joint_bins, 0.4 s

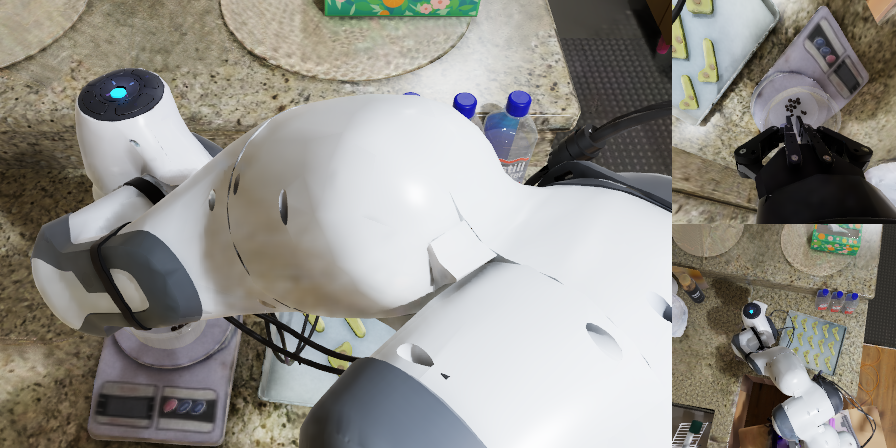R joints 12 18 5 -119 -1 141 3, 580 182 56, 7 3 -100, -27 96 1, 13. Camera 90 180 812, 55 -24 -80, -37 -93 2

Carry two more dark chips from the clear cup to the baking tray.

128 128 128 128 128 128 128 37
